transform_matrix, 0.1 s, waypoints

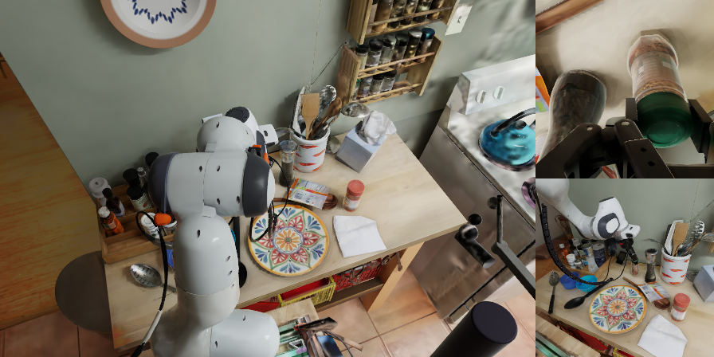R 581 -255 104, 21 -22 -95, 72 69 0, 41. Camera -236 -39 1126, 59 -18 -79, -29 -96 0
matrix: -0.658 0.723 0.211 0.581 0.687 0.691 -0.224 -0.255 -0.308 -0.003 -0.951 0.104; gripper: 0.041

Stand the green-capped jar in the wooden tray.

matrix: -0.663 0.719 0.209 0.580 0.685 0.695 -0.219 -0.244 -0.302 -0.002 -0.953 0.140; gripper: 0.028
